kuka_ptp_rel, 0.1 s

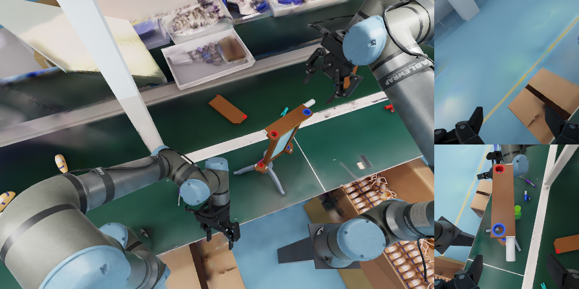R joints -66 -83 -81 -111 114 258, 375 -241 450, -25 36 -90, 82 57 0, 88. L joints -129 -92 -134 -83 61 182, 2 46 71, -74 0 -67, 35 85 -39, 88. Camera -80 39 1008, 46 1 -89, -1 -100 -2

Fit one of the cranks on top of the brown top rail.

R: GRIP(87.2)
L: PTP_REL {A1 0.10, A2 -0.08, A3 0.10, A4 0.02, A5 0.07, A6 -0.04}
L: GRIP(87.5)
